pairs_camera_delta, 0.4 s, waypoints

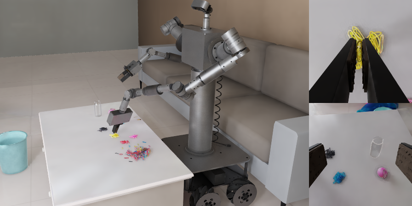R -239 -175 2241, -75 66 -6, -33 -29 90, 78. L -256 178 2010, -34 77 54, 74 -14 66, 5. Camera 897, 0 -94 -34

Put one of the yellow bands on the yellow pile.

R: position x=+0 y=+0 z=+0 | L: position x=+0 y=+8 z=+2 rotation rx=+0.1 ry=+0.3 rz=+0.1 grip=-5
